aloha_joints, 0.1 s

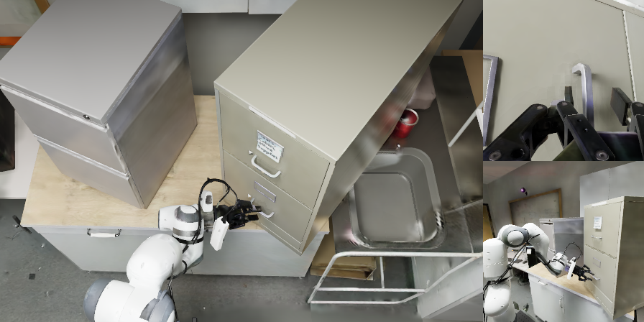R joints -29 5 9 -135 -103 122 34, 500 -362 221, 19 -93 -30, -30 23 -93, 45. Camera -115 -304 1752, 47 0 -88, 0 -100 0
[-0.505, 0.083, 0.165, -2.352, -1.801, 2.138, 0.595, 0.52]

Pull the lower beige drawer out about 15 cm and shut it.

[-0.500, 0.125, 0.167, -2.310, -1.807, 2.102, 0.610, 0.51]
